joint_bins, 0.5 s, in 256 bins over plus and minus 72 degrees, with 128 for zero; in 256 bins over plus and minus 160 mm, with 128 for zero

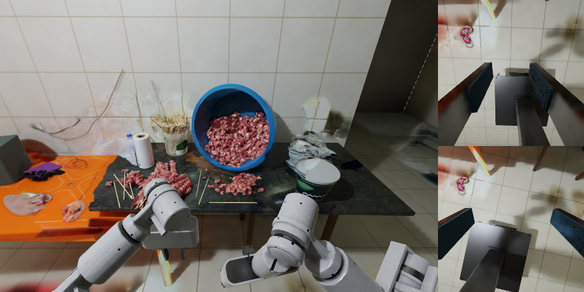R joints -46 97 39 -103 17 116 48, 389 -74 147, 40 10 -91, 21 -98 -1, 94. L joints -124 -112 137 -84 -4 116 -54, 468 138 119, 17 0 -99, 3 -100 0, 44. Torso joints 223. Base. Head 0 28. Camera 50 2 737, 88 0 -47, 0 -100 0

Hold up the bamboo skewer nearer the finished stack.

128 128 128 128 128 128 128 255 128 128 128 128 128 128 128 115 128 147 129 128 128 128
